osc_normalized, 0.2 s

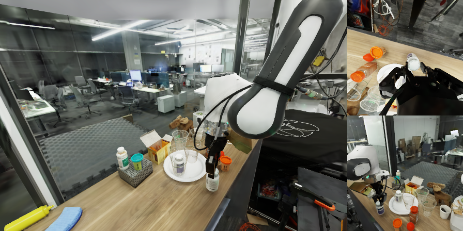R 454 49 107, 1 0 -100, -25 97 0, 40. Camera 286 427 488, 64 -68 -37, -74 -67 -4

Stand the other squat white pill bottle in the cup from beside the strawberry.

[0.124, -0.060, 0.205, 0.000, 0.000, 0.000, 1.00]
